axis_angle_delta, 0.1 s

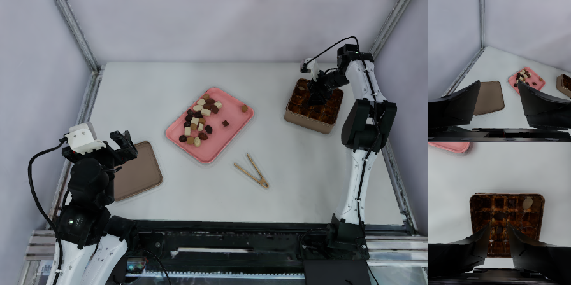R 524 -303 85, 24 57 -78, 92 -39 0, 36. L 213 324 296, 97 22 -7, 23 -95 21, 90. Camera -178 35 946, 51 2 -86, 2 -100 -1

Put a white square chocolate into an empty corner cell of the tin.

right position: -0.2 1.1 4.6; rotation: 0.28 -0.95 0.14 2.7; gripper: 3.6
left rotation: -0.21 -0.98 -0.01 0.1
